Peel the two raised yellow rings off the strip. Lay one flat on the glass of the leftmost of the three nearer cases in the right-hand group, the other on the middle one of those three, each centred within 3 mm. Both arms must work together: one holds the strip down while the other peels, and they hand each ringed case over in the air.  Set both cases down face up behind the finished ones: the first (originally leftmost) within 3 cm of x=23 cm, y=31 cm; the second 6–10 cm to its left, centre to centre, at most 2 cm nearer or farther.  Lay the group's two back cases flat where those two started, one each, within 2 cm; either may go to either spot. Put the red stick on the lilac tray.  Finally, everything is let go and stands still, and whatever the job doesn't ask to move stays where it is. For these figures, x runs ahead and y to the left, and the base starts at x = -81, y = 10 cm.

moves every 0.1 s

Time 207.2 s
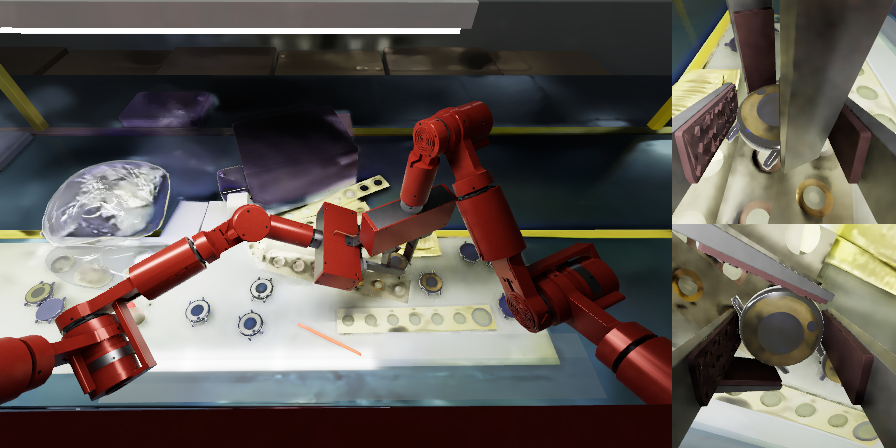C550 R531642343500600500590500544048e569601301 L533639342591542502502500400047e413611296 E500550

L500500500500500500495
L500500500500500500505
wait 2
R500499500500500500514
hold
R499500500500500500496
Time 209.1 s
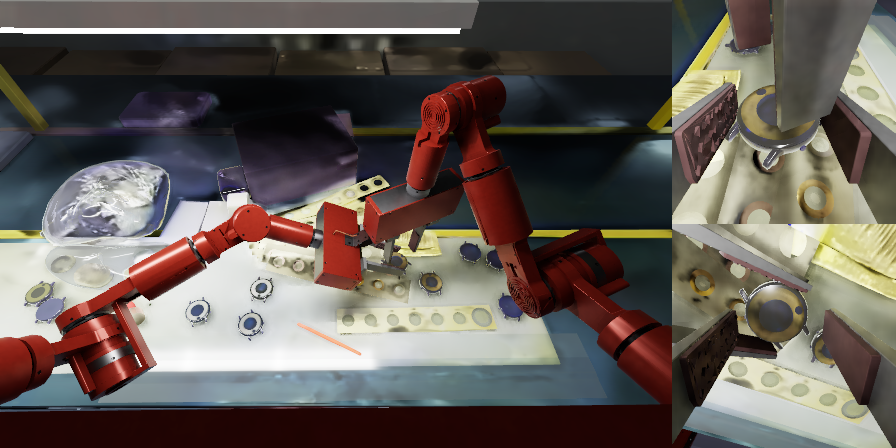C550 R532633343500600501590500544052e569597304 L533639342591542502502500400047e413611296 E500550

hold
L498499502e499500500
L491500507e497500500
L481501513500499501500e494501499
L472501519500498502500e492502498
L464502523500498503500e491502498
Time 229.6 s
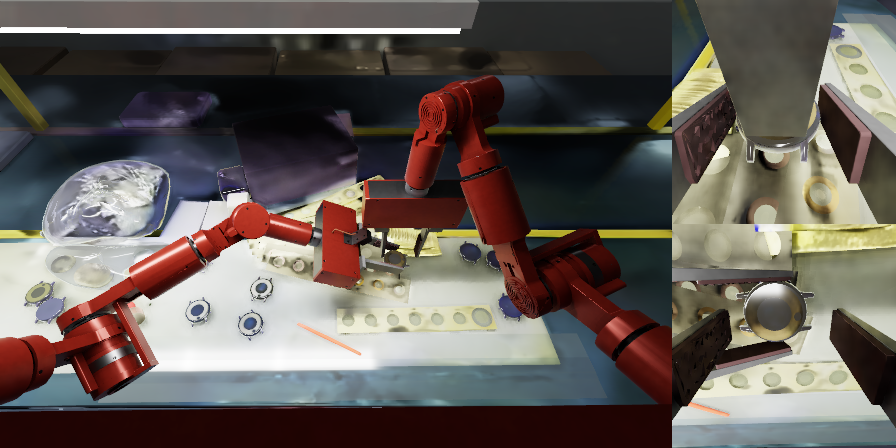C550 R532633344501600500600499501061e568596304 L533639343591542502502500400047e414611296 E500550

hold
hold
L497500502e500500500
L488500506499500500500e496502499
L475500511498500500500e492505496
L463500515498499500500e488508493
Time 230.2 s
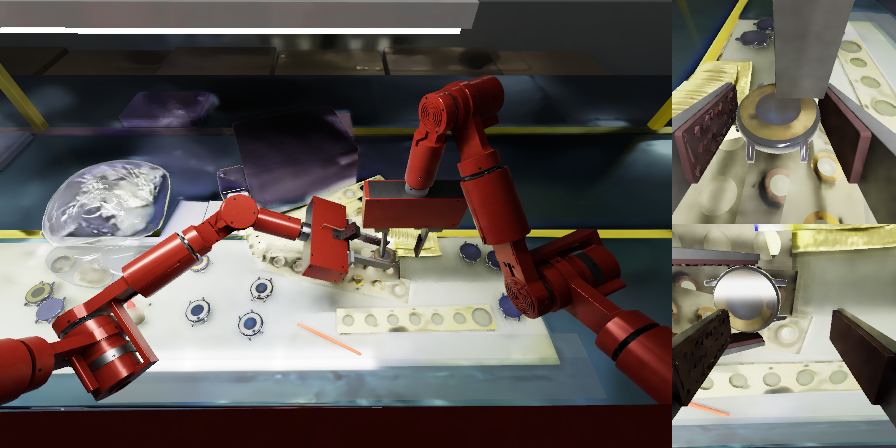C550 R532633344501600500600499501061e568596304 L525639346591542501502499400047e411612295 E500550

L452501517498498500500e484510491
L442502518498498500500e482511489
L434502516e482511487
L427503512499498499500e481511486
L423504507e480511484
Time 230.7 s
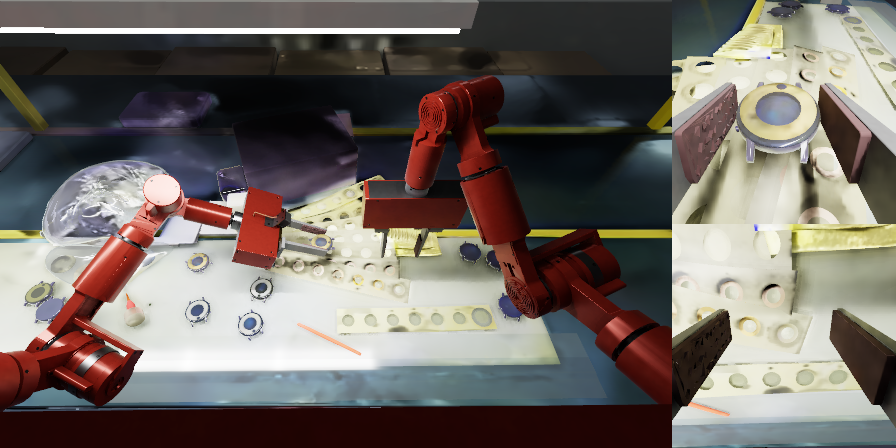C550 R532633344501600500600499501061e568596304 L490640354591541503505497400047e402618288 E500550

L423505501500498500500e482510484
L425504496501498500500e483510483
L430505491501498500500e485508484
L439504489502498501500e487507486
L450504488e490505489
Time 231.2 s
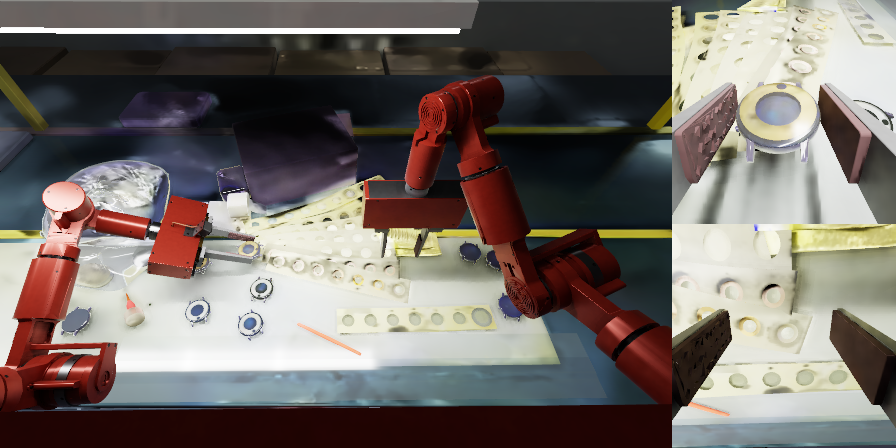C550 R532633344501600500600499501061e568596304 L453642350591542507508500400047e394622280 E500550

L463502489501499500500e493503492
L479501493e496502494
L493501498e498501498
hold
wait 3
R523508513501506502500e514509499
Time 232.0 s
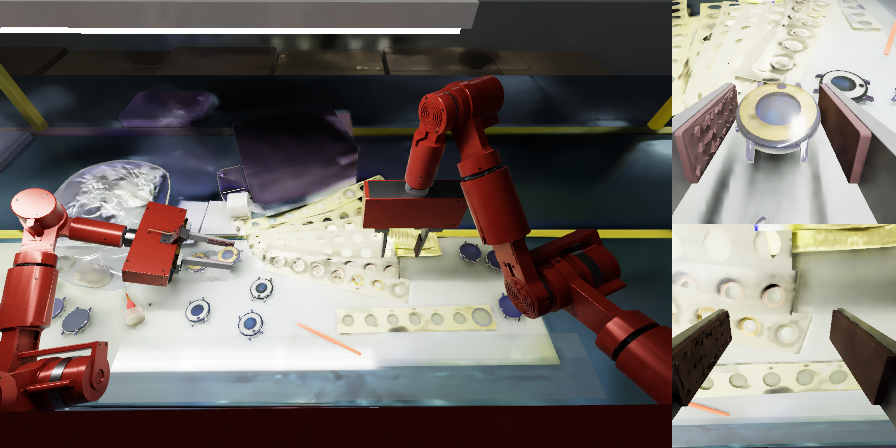C550 R533634344500600501600500500061e570598304 L445643347591542508509500400047e392623278 E500550

R581528537504521502500e544528495
R636542544507532499500e566539487
R623535524505527496500e556531484
R557516505502512497500e524513491
R510502500
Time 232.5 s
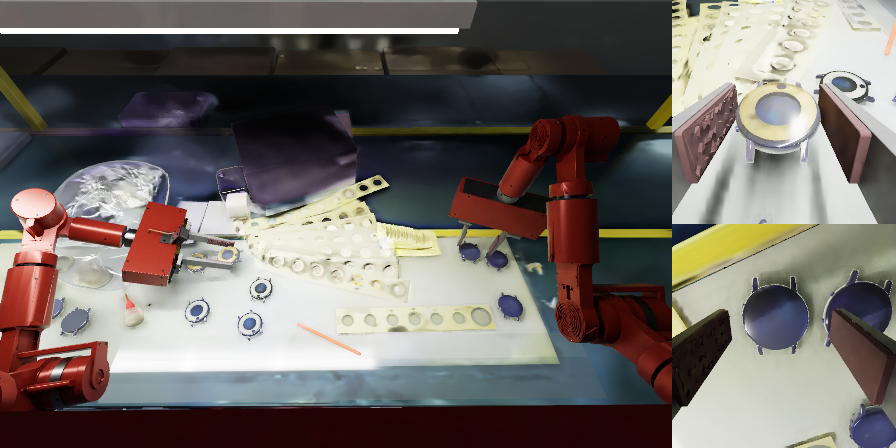C550 R578647358503600508593500464061e590610299 L445643347591542508509501400047e392623278 E500550

hold
hold
hold
R499502500499500500495 L500506500
R499504500499500500495 L499511500
R499505500500500500494 L499513500
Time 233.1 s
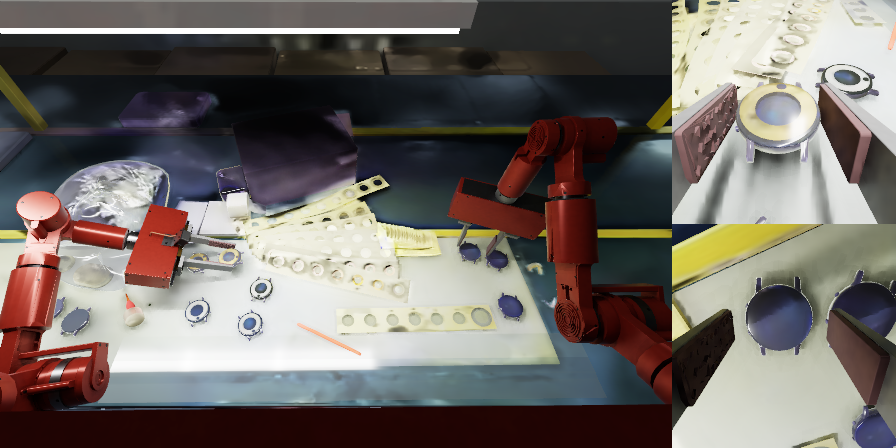C550 R578648358503600508593500464056e590610299 L445645348591541508509501400047e392623278 E500550

R499504500500500500495 L499513500500500501500
R500502500 L500507500
R500502501 L500504500
R499504500 L500504500
R500505500 L500504500
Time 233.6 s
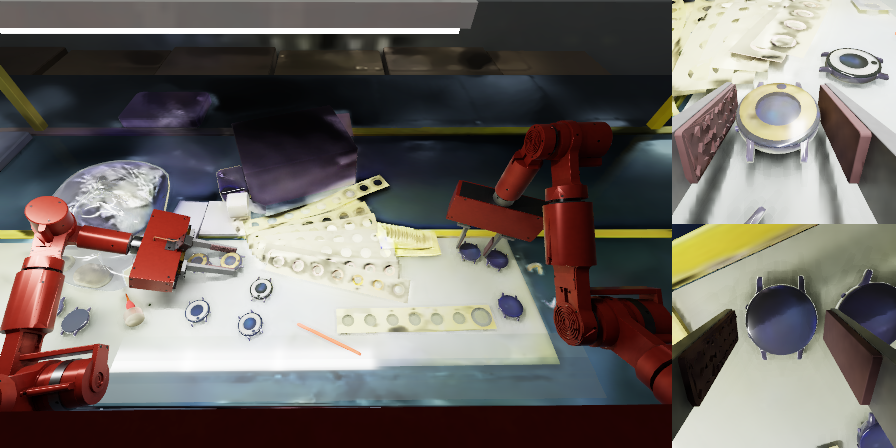C550 R577650358503600508594500465053e590611299 L444649348590542509509501400047e392624278 E500550

R500505500 L500505500
R499504500 L500505500
R499504500 L500504500
R500502500 L500502500
hold
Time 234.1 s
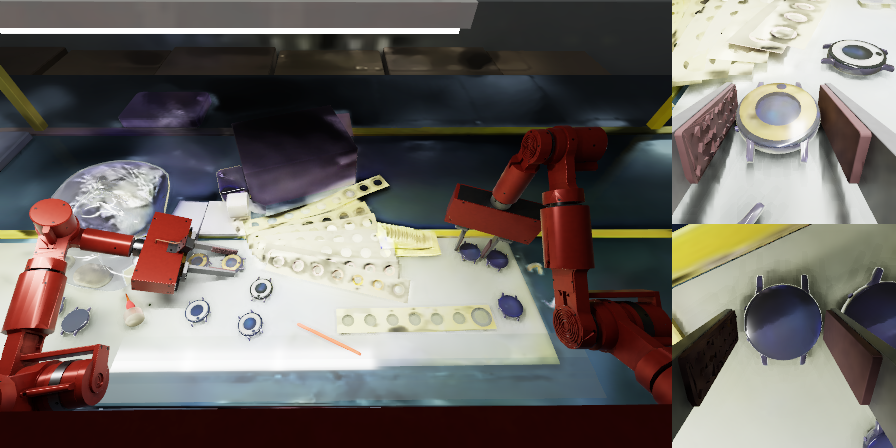C550 R577652358503600508594500465053e590611298 L444651348590542508509501400047e392624277 E500550

L500500500500500500519
L500500500500500500519
L500500499500500500506
hold
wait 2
L500497500
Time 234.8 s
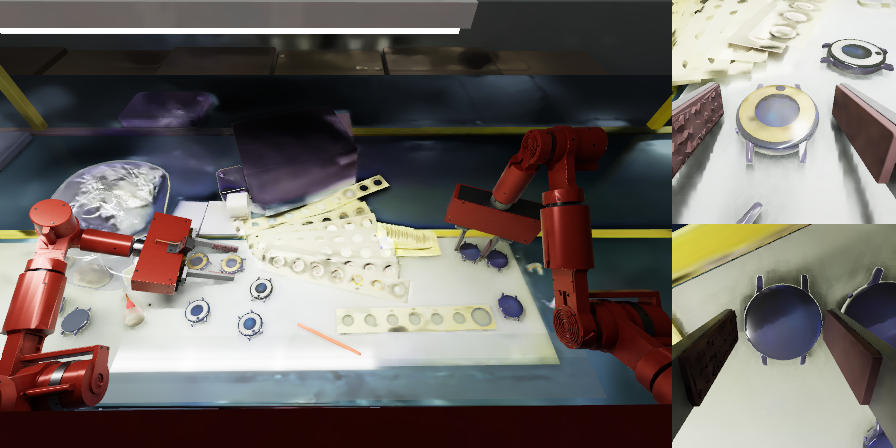C550 R577652358503600508594500465053e590611298 L444651348590542509509501400066e392624277 E500550

L500493500
L500493500
L500494500
L500494500
L500495500
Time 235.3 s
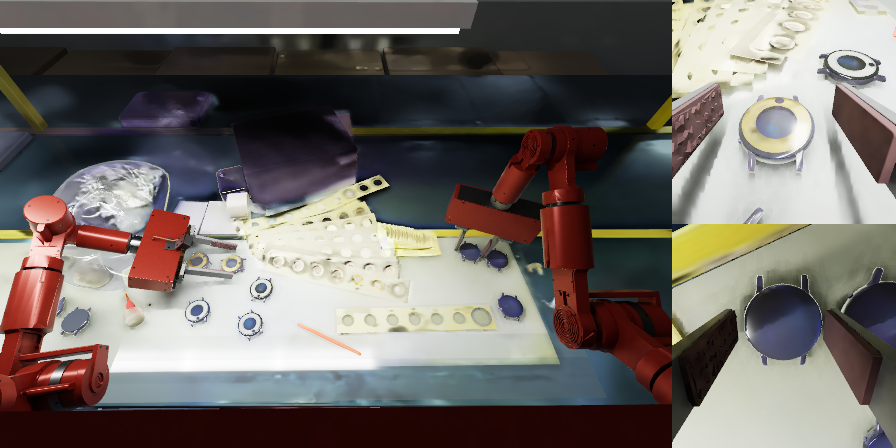C550 R577652358503600508594500465053e589611298 L444648347590542508509501400066e392624278 E500550

L501496500
L501496500
L500495500
Re495500499 L500495500
Re495501498 L500495500
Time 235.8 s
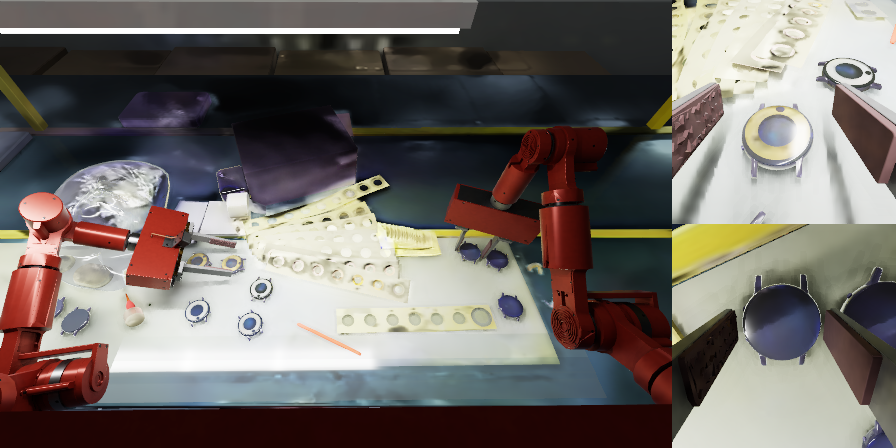C550 R577652358503600507594499465053e589611298 L445646348590542508509501400066e392623278 E500550

L500495499
L500495500
L500495500
L500495500
L500496500
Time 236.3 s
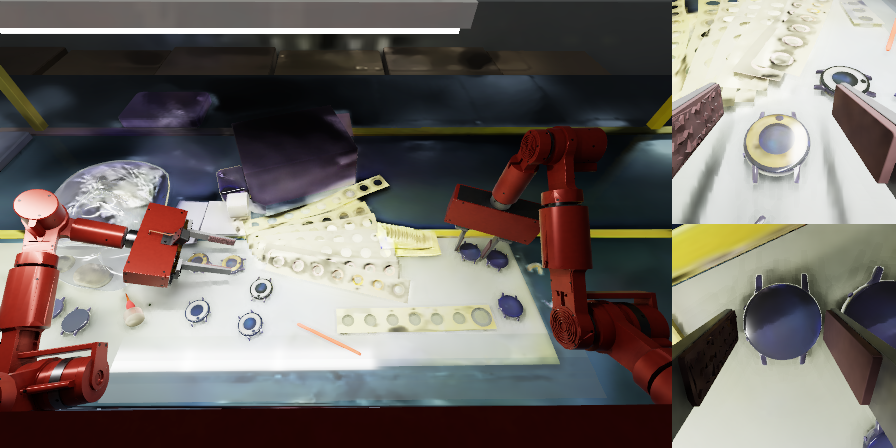C550 R577652358503600507593500465053e588611298 L445644347590542508509501400066e392623278 E500550

L500498500
hold
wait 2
R500502500
R500503500
R501503500501499500500
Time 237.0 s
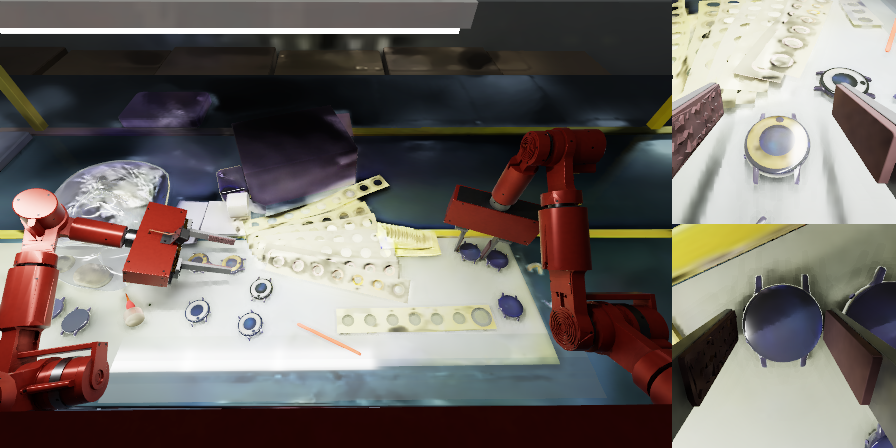C550 R577653358503600508594500465053e588612297 L445643347590542508509501400066e392623278 E500550

R501503500
R501502500
hold
R500500500500500500495
R500500500500500500495
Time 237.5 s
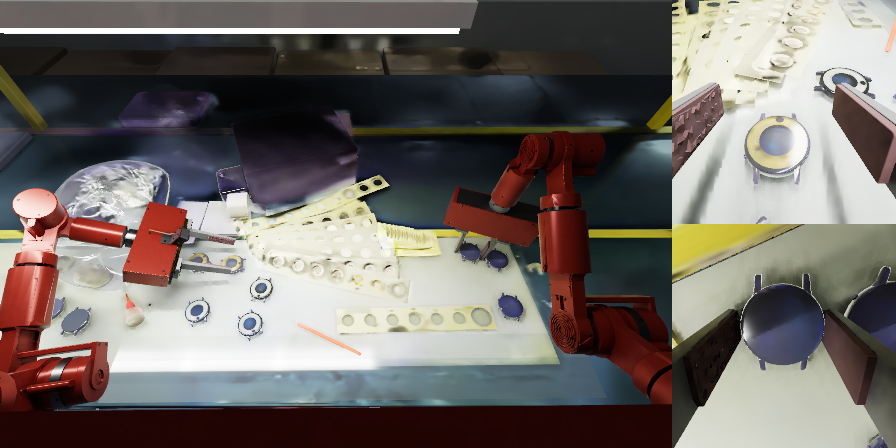C550 R577653358503600508594500465049e588612296 L445643347590542508509501400066e392623278 E500550

R500500500500500500490
R500500500500500500490
R500500500500500500490
R500500500500500500495
R500500500500500500495
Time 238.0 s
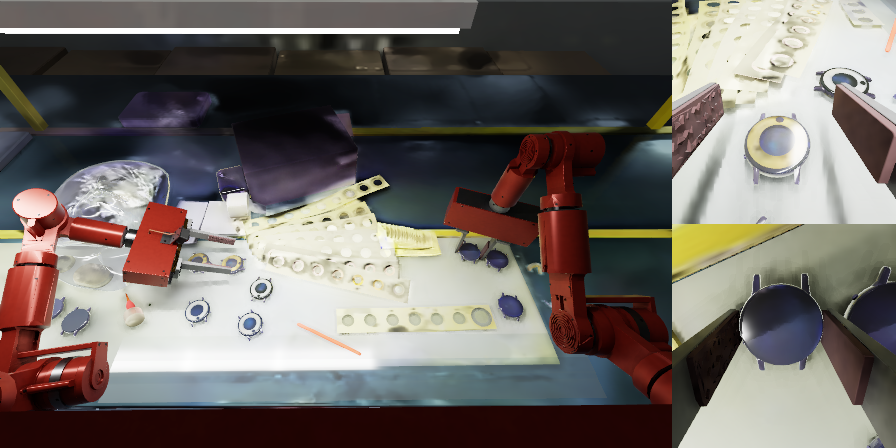C550 R577653358503600508594500465048e588612297 L445643347590542508509501400066e392623278 E500550

R500493500500500500495
R500487500500500500505
R500485501
R500484500
R500491500
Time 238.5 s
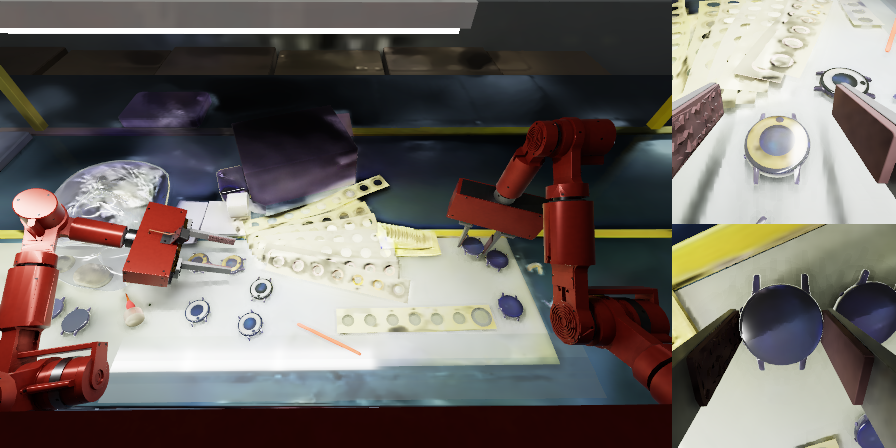C550 R577647358503600509594500466048e588610299 L445643347590542508509501400066e392623278 E500550

R500498500
hold
hold
L503499499e501500500
L510499497499502502500e502498503
L518498495498505505500e502496508
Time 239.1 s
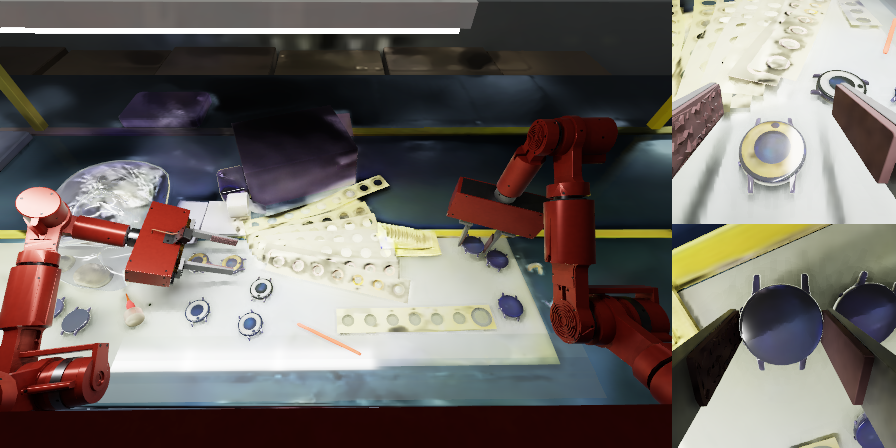C550 R577647358503600509594500466048e588610299 L447643346589545506507499400066e393623279 E500550

L526497493499508507500e503494511
L533497490499510508500e505493513
L537497486499510510500e506492514
L539497482500511511500e507491515
L541498478501512512500e509489517
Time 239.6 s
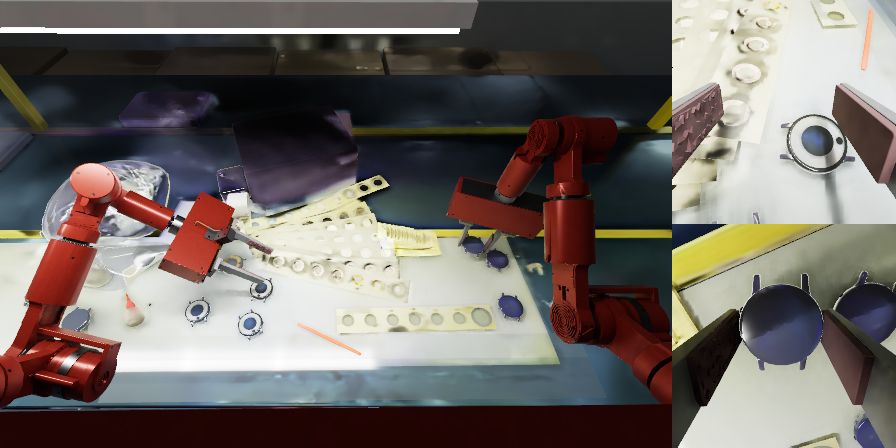C550 R577647358503600509594500466048e588610299 L467642339579560488488496401066e396618287 E500550

L540499475502512513500e510488517
L538500472503511514500e511487517
L534502470504511514500e511487516
L530503469506511513500e511487515
L525504469506510512500e511487514
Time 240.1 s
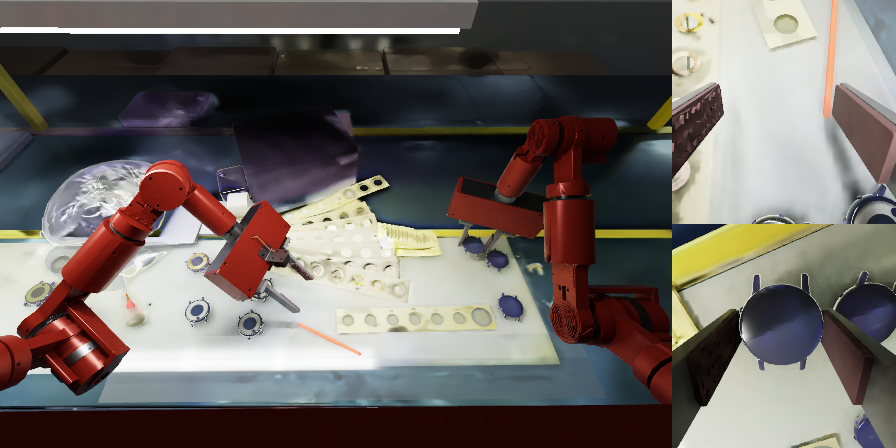C550 R577647358503600509594500466048e588610299 L486643323557579478469497405066e401611296 E500550

L520506470506509511500e510488512
L516507472506507509500e509489510
L511506476506506508500e508490509
L508505481505505507500e508491507
L506504486503504504500e506493505
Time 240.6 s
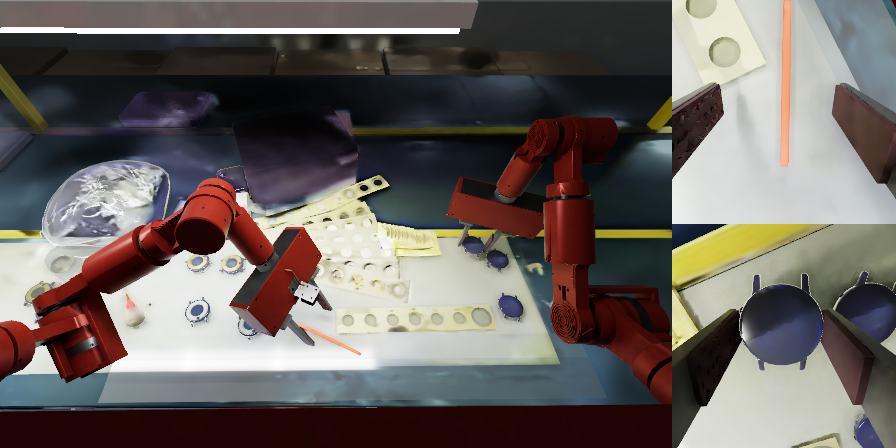C550 R577647358503600509594500466048e588610299 L493646310541589480458499409066e406606301 E500550

L502503492502503502500e503497503
L500501498e501499501
hold
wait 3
R492500495e497501498
R472501483e488506493
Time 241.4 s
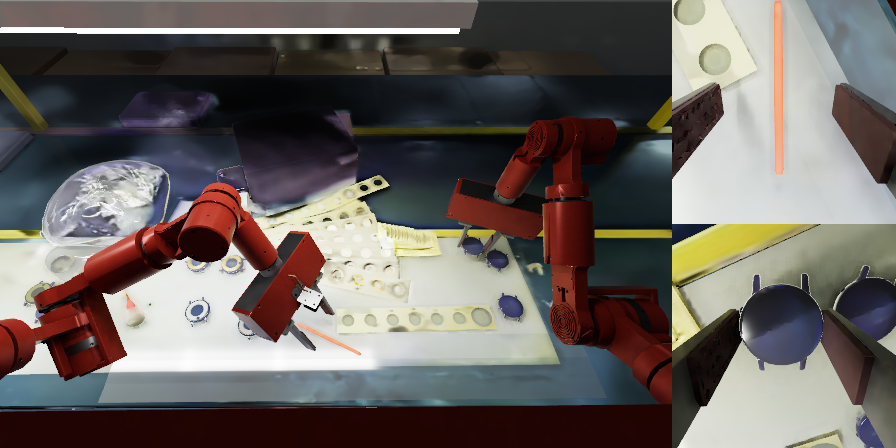C550 R575647356503600509594500465048e587611298 L493647309540590481456500410066e406606301 E500550

R452502468e480511486
R444502458e477513483
R450502457e479511483
R467501470e486507489
R487500489e494502496
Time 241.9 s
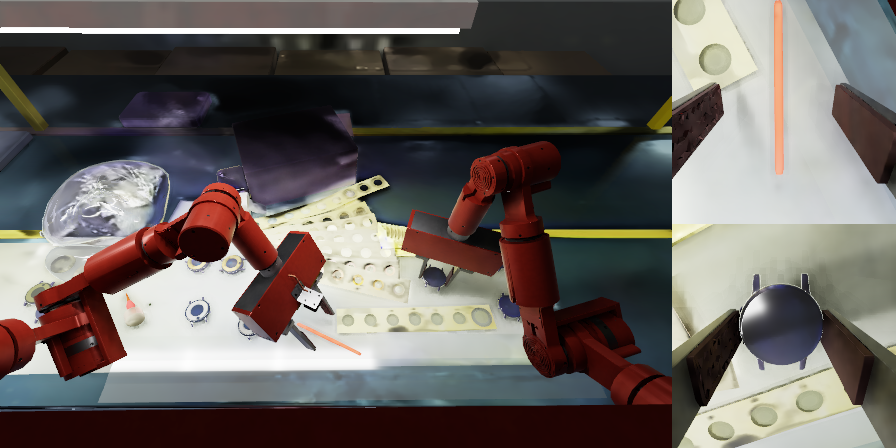C550 R551648338503600508594500466048e578616291 L493647309540590481456500410066e406606301 E500550

R498500498
hold
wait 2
R500502501 L501503499500499500495
R500505501 L503507498500499500495
R500506501 L503508498500499500490e511514487
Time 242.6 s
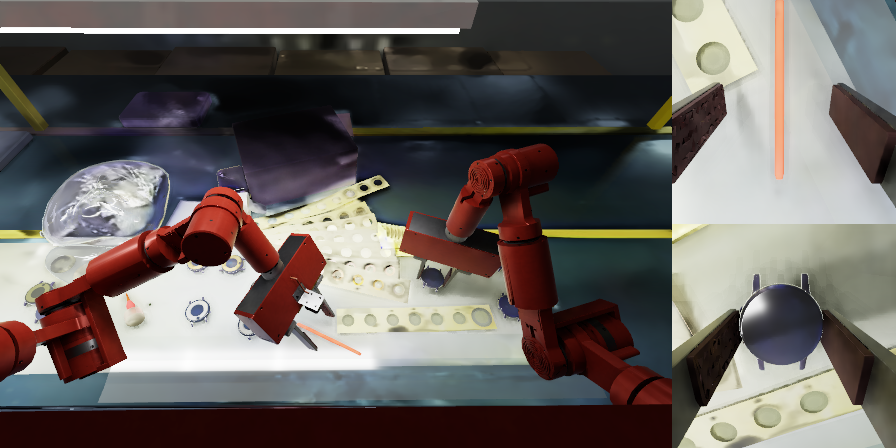C550 R551649338503600509594501466048e578616290 L494648309540590481457500410060e407607300 E500550

R500506501 L503507499500499500490e514517484
R500505500 L502506498499499500490
R500505500 L501505499500500500490
R500505500e507500502 L500505500500500500490
R500504500e507500503 L500505500500500500490e507508491
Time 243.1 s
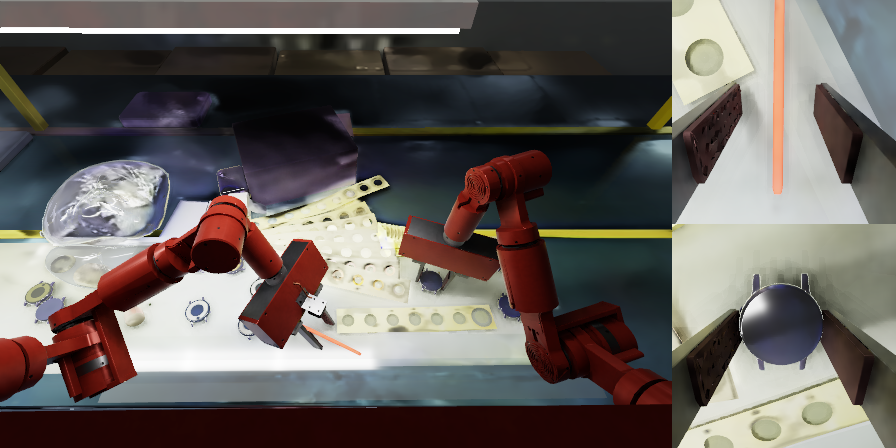C550 R551652338503600508594500466048e579618289 L495652308540590482458500409041e410611296 E500550

R501504500 L500504500500500500490e509509490
R500505500 L500504499500500500490
R500503500 L500502500500500500490
L500501500500500500493
R500500500499500500514 L500500500500500500490
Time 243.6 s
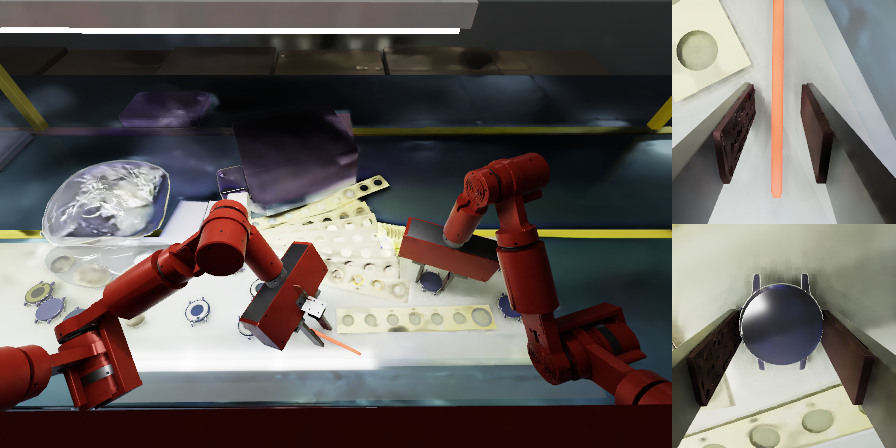C550 R551653338503600508594500466052e580618289 L495653308540590482458500409024e412614294 E500550

R500500500499500500509 L500500499500500500490
L500500500500500500490
L500500500500500500491
L500499500500500500493
L500500500500500500494
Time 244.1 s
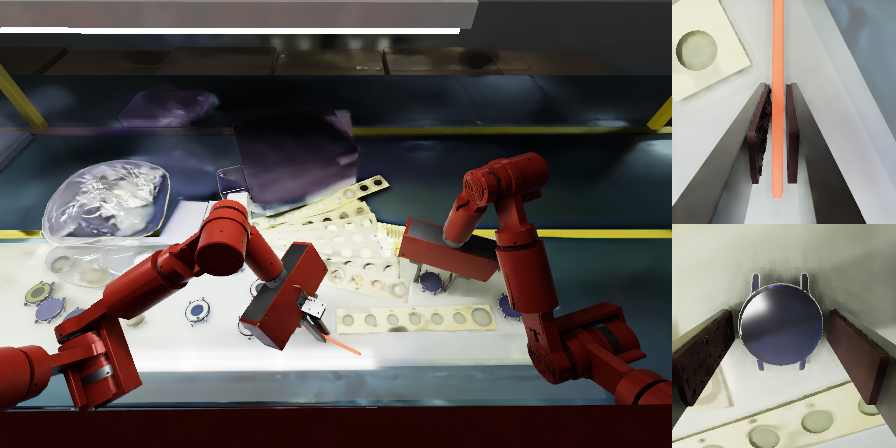C550 R551654338503600508594500466057e580618289 L495653308540590482458500409007e412614294 E500550

L500500500500500500495
L500499500500500500495
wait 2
L501500500500500500505
R500495500 L501494500
R500491500 L500488500
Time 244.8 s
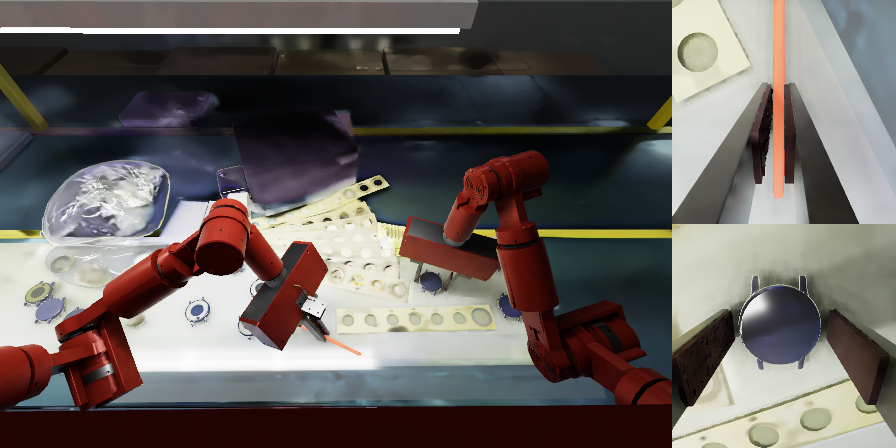C550 R552652338503600508594499466057e580617290 L495652308540590482458500409006e412613294 E500550

R500490500 L500486500
R500490500 L500486500
R500490500 L500486500e507497502
R500489500 L500486500e507496502
R500494500e504496506 L501492500
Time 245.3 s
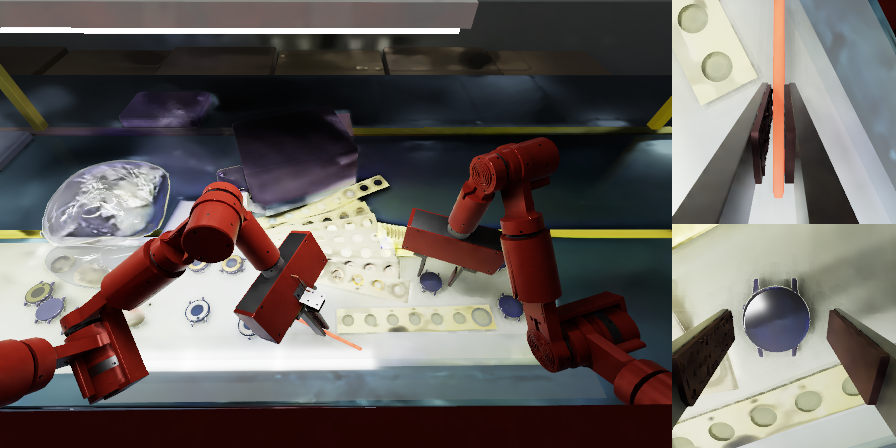C550 R551647338503600508594500466057e580615292 L494645308540590482457500409006e414611296 E500550

Re505498503 L501498500
hold
hold
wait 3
L498498507500497500500e500499501
L494495527502489501500e500498502
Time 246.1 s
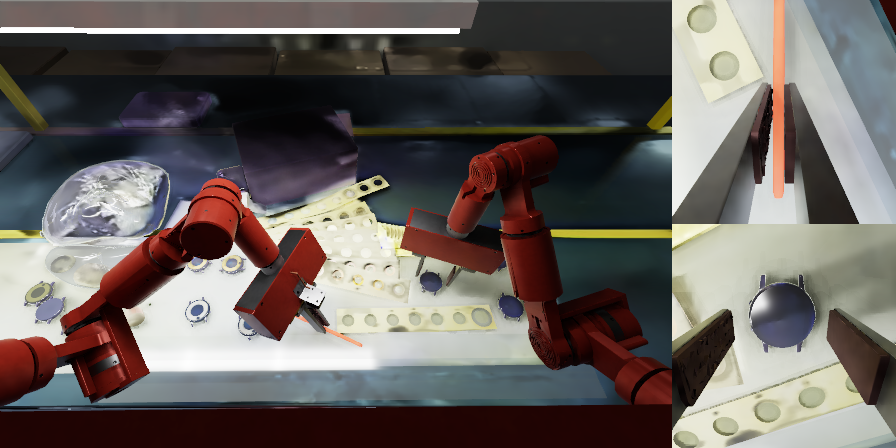C550 R551647338503600508594500466057e580615293 L494644311540590484462501408006e415611296 E500550

L488491553504479501500e500496503
L477486574505469501500e499495504
L462482586505461501500e499494504
L446479590504456501500e499494505
L430479587502451500500e500493505
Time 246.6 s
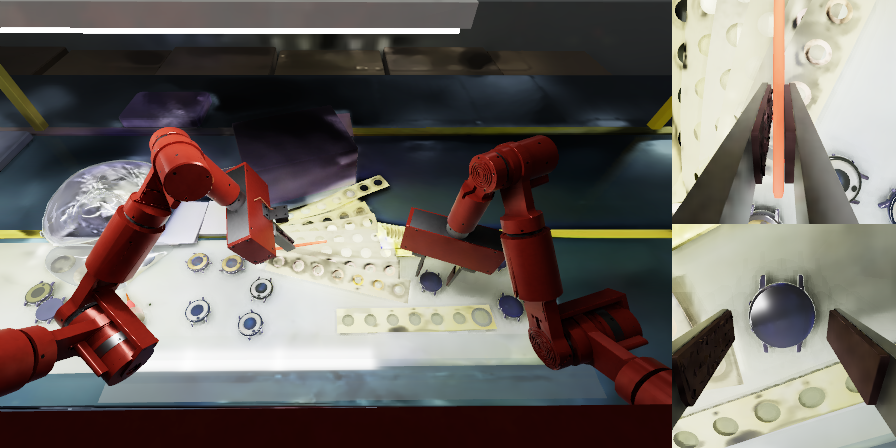C550 R551647338503600508594500466057e580615293 L473635354537591519531508405006e414608298 E500550

L417481576501449499500e500493504
L408485561500449499500e500493504
L407490543498450498500e501493504
L412494526496454497500e501493504
L421499512496460497500e501494504
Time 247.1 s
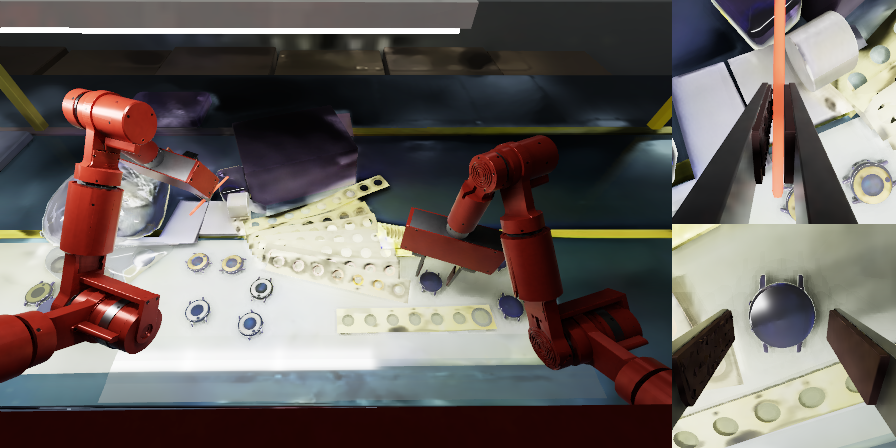C550 R551647338503600508594500466057e580615293 L424629378510591539595503469006e414605300 E500550

L436501502496467498500e502495502
L454503497496476499500e502496502
L475502497498486499500e501498501
L491500499500495499500e500500500
L499500500
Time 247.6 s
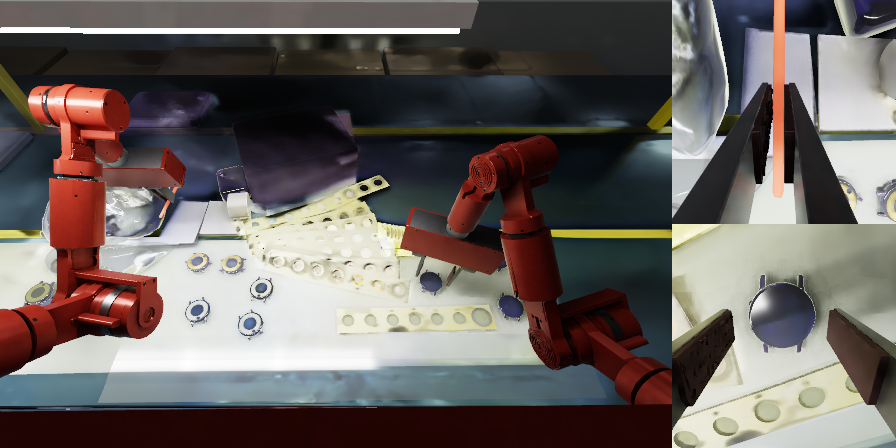C550 R551647338503600508594500466057e581615293 L407630378500593537600500500006e415604301 E500550

hold
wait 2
R508500505500502500500e503499501
R530499517499508500500e511497505
R556499527497513501500e520494509
R573500530496516502500e526492511
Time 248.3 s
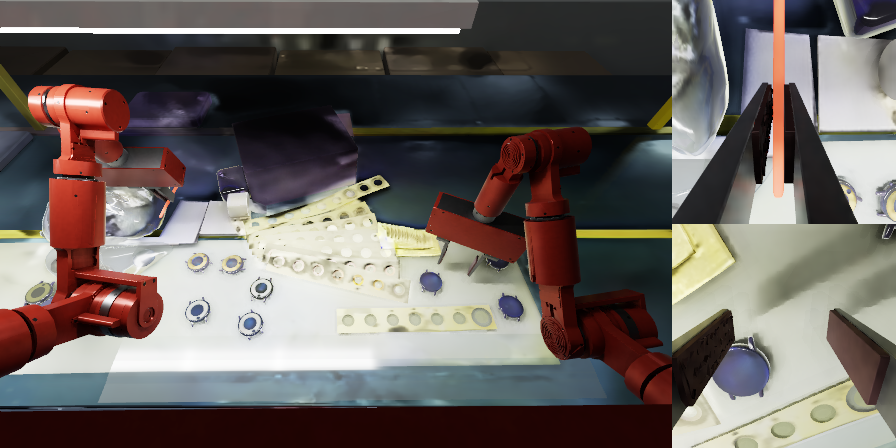C550 R568647347503600504588500453057e586613296 L407630378500593537600500500006e415604301 E500550

R576500524496516503500e527491510
R566500515497513503500e524492508
R541500506498508502500e516495504
R515500502499503500500e506498501
R503500501
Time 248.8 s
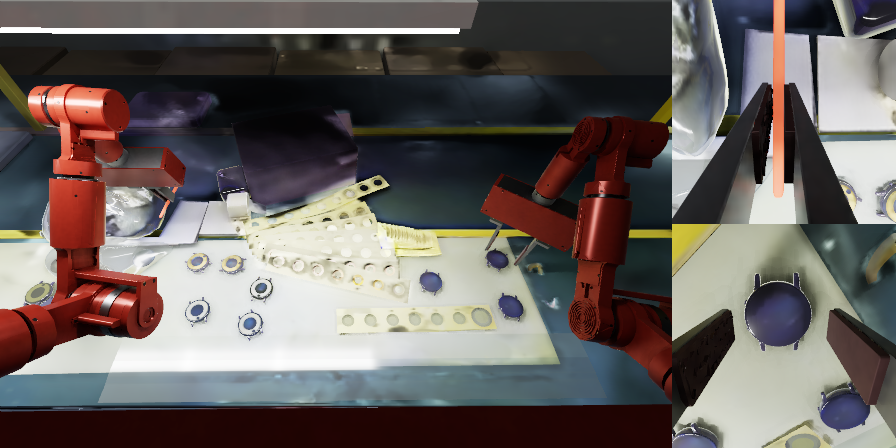C550 R592647353500600500579500439057e595610299 L407630378500593537600500500006e415604301 E500550

hold
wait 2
R500501500500500500506 L500506500
R499502500500500500506 L500511500
R499502500 L500513499
R500502500 L499514500e485508496
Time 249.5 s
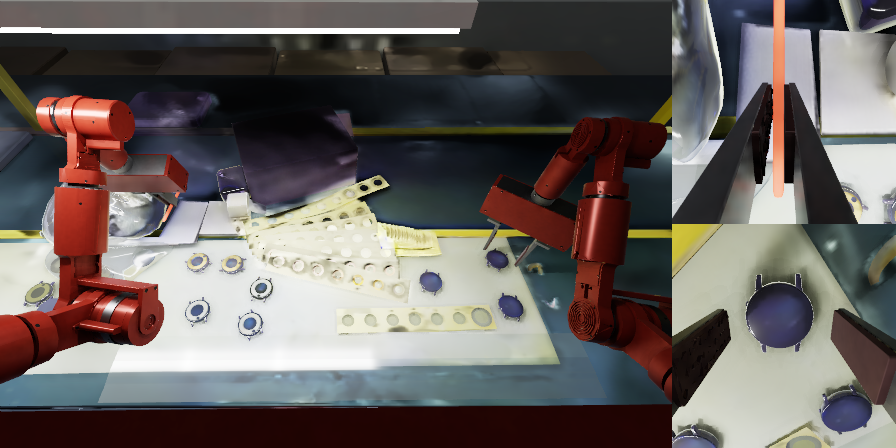C550 R592648353500600500579500439063e595610299 L407635378501593537600499500006e414606299 E500550

R500503500 L499514500e482508496
R500503500 L498514499499501501500
R499502500 L500510499
R499502500 L500509500
R500502500 L500512500e489506495
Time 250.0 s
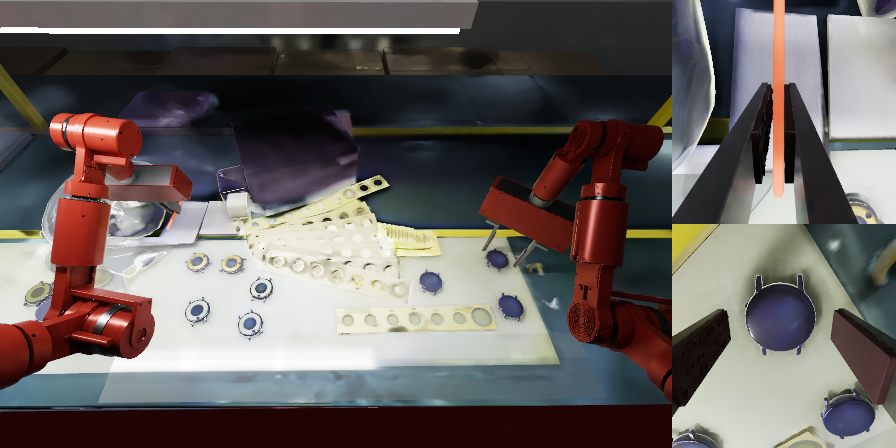C550 R592649353500600500580500439063e595611299 L407641378500593537600500500006e410610296 E500550

R500503500 L500514500e486507495
R499503500 L499514499
R500503500 L499513500
R500503500 L500514500
L500510499
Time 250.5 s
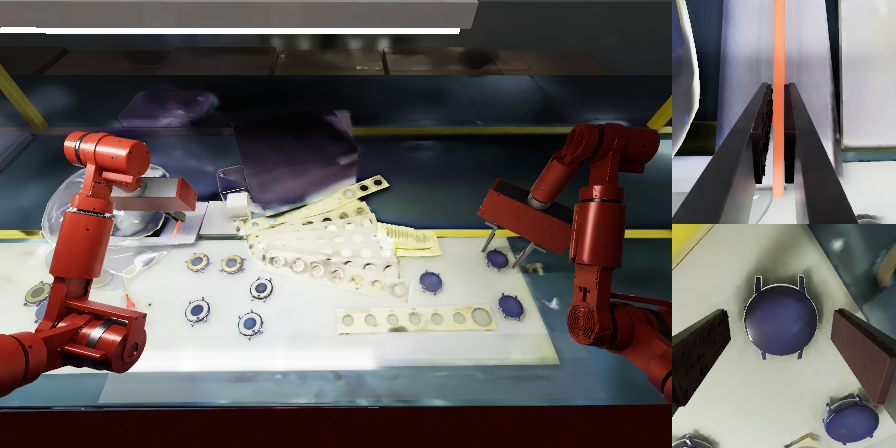C550 R592650353501600500580499439063e595611298 L407648378500593537600500500006e406613294 E500550

R500502500 L500506499e491502498
R500504500 L500504500e490501499
R500505499 L499504500
R500505499 L500504500
R499505500 L500505500
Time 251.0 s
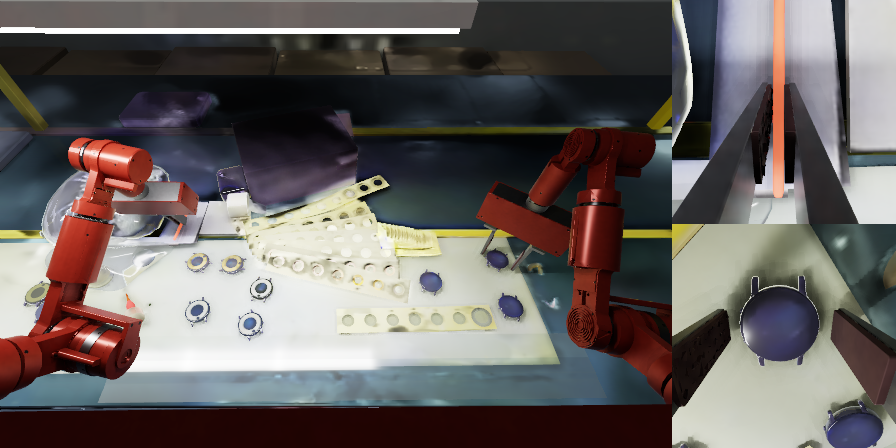C550 R592652353501600500580499439063e595612297 L407651378500593537600500500006e404614293 E500550

R499505500 L500505500
R500503499 L500502500
hold
R500500500501500501495 L500500500500500500521
R500500500501500501495 L500500500500500500521
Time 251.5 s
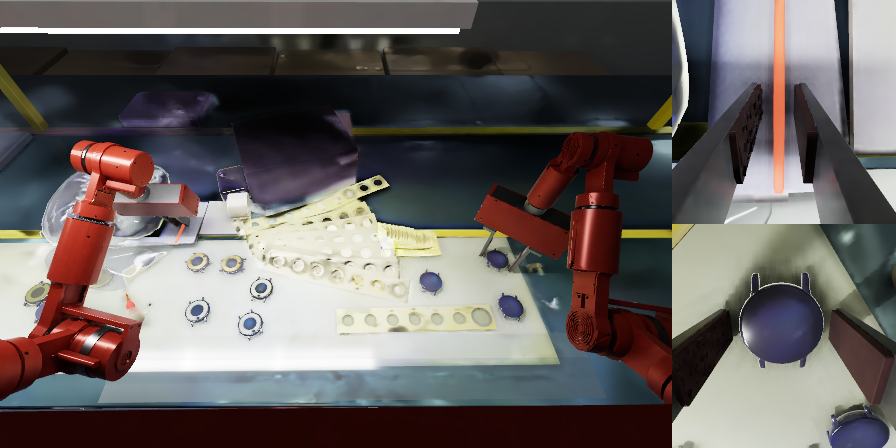C550 R591653353500600500580500440059e595613296 L407652378500593537600500500022e404615292 E500550

R500500500500500500490 L500500500500500500508
R500500500500500500490
R500500500500500500490
R500500500500500500490
R500500500500500500490
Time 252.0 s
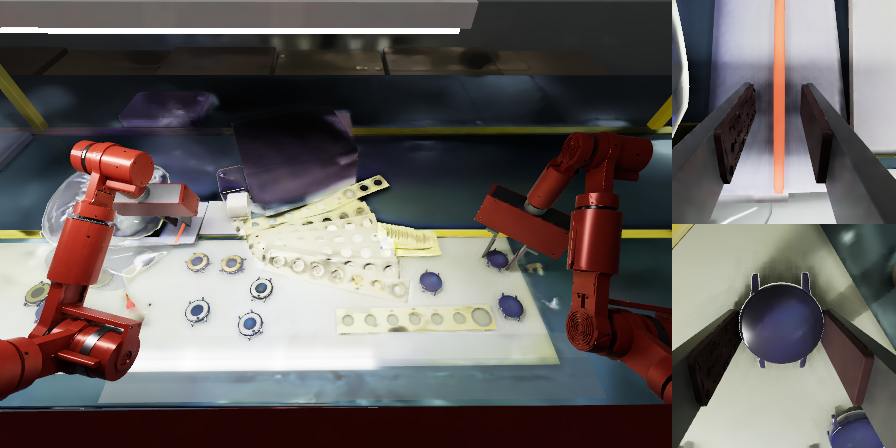C550 R591654353500600500580500440048e595613296 L407652378500593537600500500026e404614292 E500550

R500500500500500500495
R500499500500500500495
R500496500500500500495 L500494500
R500493500500500500505 L500488500
R500492500 L500486500e494494506
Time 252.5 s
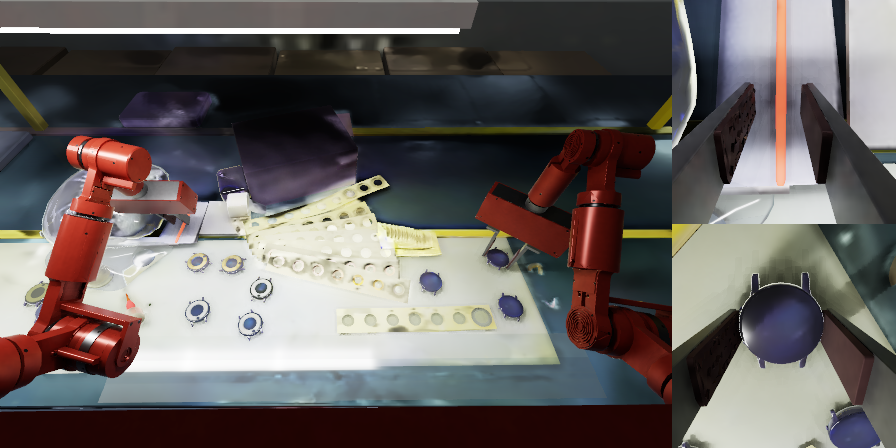C550 R591652353500600500580500439048e595612297 L407649377500593536600500500026e404613293 E500550

R500493500 L500487500e493494506
R500493500 L499487500
R500492500 L500486500
R500491500 L500486501
R500492500 L500488501
